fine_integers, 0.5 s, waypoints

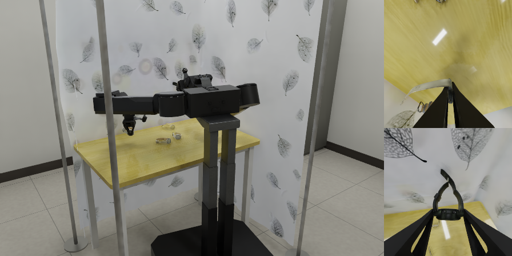R 718 -75 278, 88 8 -48, 8 -100 -1, 57. L 559 315 71, -1 -4 -100, -94 34 0, 7. Base. Camera -1331 667 794, 87 -34 -34, -37 -93 0
71800,-7501,27773,-26566,-1063,-15830,5661,55923,31542,7097,17830,-25496,376,659,0,0,0

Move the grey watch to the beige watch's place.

71801,-7497,27759,-26574,-1085,-15821,3668,59572,19873,7317,21482,-22695,216,0,0,2,12
